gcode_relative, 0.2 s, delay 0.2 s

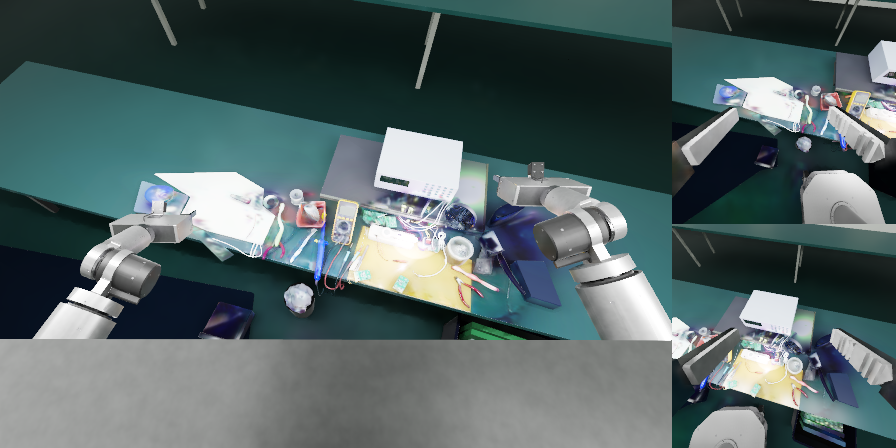R 545 -433 626, 76 -2 -65, -2 -100 1, 78. L 500 417 528, 73 -1 -68, -2 -100 0, 78. Base. Camera 83 2 1260, 47 0 -88, 0 -100 0

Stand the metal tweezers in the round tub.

T1 G91 G1 X0.0 Y0.0 Z0.0 A0.0 B0.0 C0.0 S77.6
M100 (base) 8.3 5.4 0.7
